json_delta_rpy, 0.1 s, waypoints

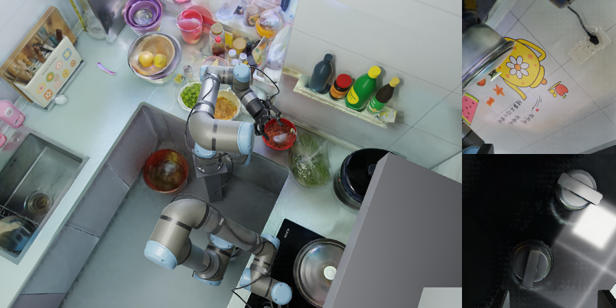R 165 -473 98, 0 0 -100, -99 12 0, 66. L 307 169 329, 39 -92 0, 68 29 67, 88. Camera -15 -418 1824, 7 33 -94, 98 -20 0

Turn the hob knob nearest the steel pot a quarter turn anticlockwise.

{"done": true}
